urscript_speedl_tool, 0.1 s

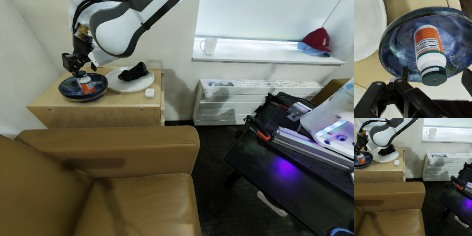R -350 260 479, -51 85 15, -43 -9 -90, 75. Camera 353, 4 72 69, 100 -5 0

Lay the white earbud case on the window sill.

speedl(in_tool([0.087, -0.091, -0.031, 0.18, 0.27, 0.63]), a=5)
rq_move(39)
